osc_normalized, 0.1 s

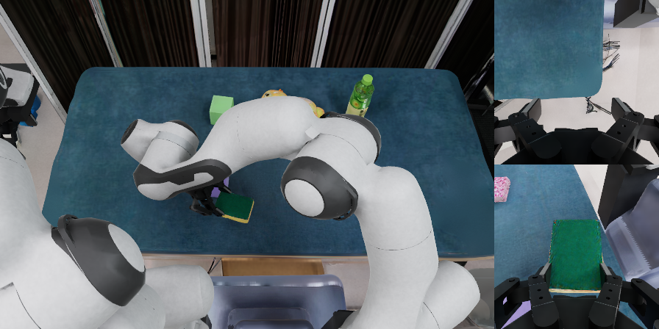R 317 140 109, -16 -63 -76, -97 24 0, 54. L 313 553 391, -1 -2 -100, -100 -3 1, 85. Camera -165 51 1151, 50 2 -87, 5 -100 0

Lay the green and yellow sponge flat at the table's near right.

[-0.001, -0.092, 0.001, 0.004, 0.000, 0.010, 0.06, 0.000, 0.000, 0.000, 0.000, 0.000, 0.000, -1.00]
